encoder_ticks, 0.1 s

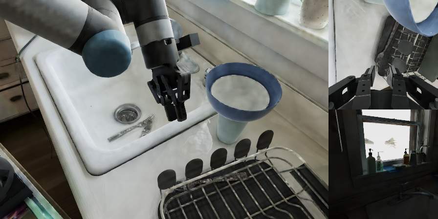R joints -215 -82 124 -138 -130 -27, 374 -291 160, -30 -58 -76, -7 -78 62, 28. Camera 78 -499 557, 53 43 -73, 63 -77 0
-396,1118,3455,478,566,1740,28

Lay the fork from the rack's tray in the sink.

-389,1311,3609,88,366,1604,18
